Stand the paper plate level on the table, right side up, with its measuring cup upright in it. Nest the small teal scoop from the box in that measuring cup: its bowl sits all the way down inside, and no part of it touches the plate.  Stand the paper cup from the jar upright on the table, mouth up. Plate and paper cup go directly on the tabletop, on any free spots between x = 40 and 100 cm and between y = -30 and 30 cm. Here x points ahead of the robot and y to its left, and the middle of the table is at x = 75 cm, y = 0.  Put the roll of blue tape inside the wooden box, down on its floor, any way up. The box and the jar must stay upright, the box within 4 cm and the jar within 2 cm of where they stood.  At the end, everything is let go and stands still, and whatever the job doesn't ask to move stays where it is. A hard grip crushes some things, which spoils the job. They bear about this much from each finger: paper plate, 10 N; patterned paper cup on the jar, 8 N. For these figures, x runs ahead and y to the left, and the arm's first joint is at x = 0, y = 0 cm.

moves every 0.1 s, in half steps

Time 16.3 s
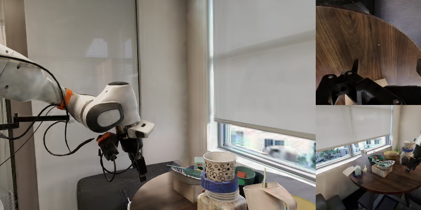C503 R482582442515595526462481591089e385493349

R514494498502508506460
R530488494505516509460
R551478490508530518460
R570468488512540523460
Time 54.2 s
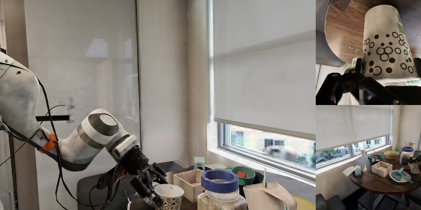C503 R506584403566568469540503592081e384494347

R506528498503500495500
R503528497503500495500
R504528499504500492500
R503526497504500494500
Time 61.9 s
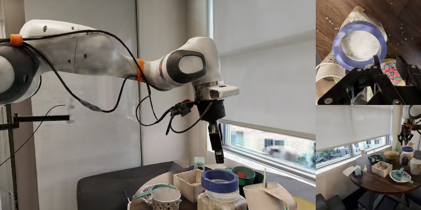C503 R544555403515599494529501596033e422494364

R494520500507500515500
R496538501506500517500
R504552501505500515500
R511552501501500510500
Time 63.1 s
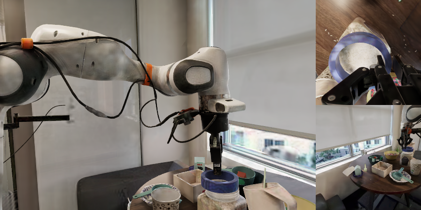C503 R542564403504600498529501596017e426495366

R509506501501500497478
R508504504499500498487
R505504503499500498488
R503504503499500498488
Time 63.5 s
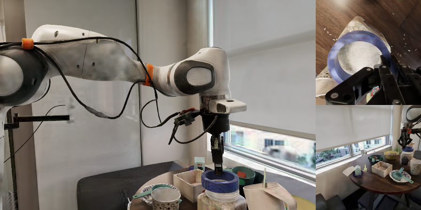C503 R542564403504600498529500596012e426495366

R503504503
R503504503
hold
hold
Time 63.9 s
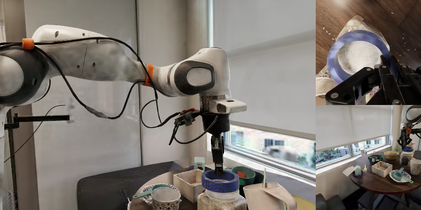C503 R543564403505600498529500596012e426495366

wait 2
R500484500
R500466500
R499458528
R497448554
R493458576
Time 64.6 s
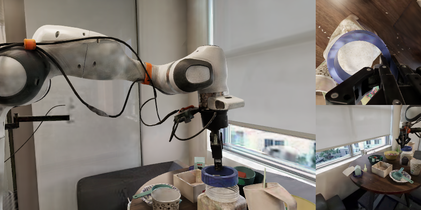C503 R543562408507600499528499596012e427495367

R489472588
R488484592497504505490
R490486571498504507490
R491492568498506507490
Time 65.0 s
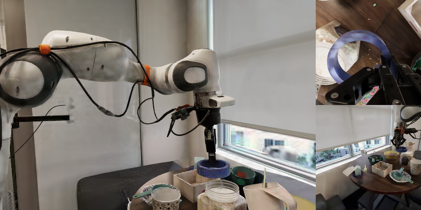C503 R542562422507600499527499596012e429497371

R490494573499506504490
R489496582499506504490
R488492567499506504490
R491498568499506504490
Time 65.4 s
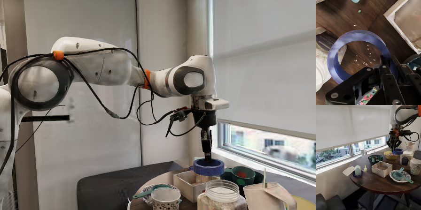C503 R542565433506600498527500596012e432499376

R492504572499506504490
R491510581499506504490
R492504566499506503490
R493508570
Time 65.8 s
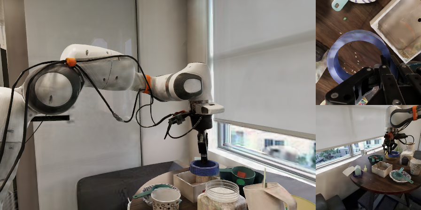C503 R540570443505600498527501596012e436502381

R495510573
R497514581
R499508568
R500510570
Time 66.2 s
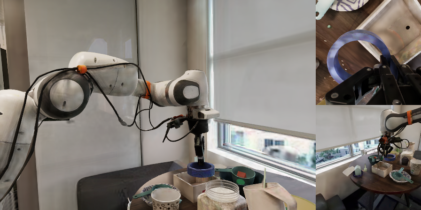C503 R540575453505600497527501596011e438506386

R499508568
R499506568
R497502562
R499498555
